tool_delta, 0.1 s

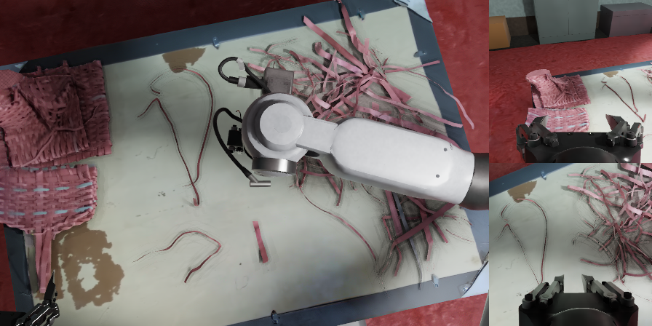R 7 1221 315, -13 98 16, 98 14 -10, 26. L -327 1120 100, 5 57 82, 100 -2 -5, 88. Camera 1358, 0 97 23, 100 0 0

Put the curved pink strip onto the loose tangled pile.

R541450541482487518499
